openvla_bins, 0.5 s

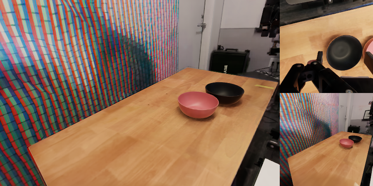R 527 -233 633, -2 95 30, -84 14 -52, 70. Camera 408, -7 -90 -43

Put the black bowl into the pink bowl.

111 164 172 131 122 132 143
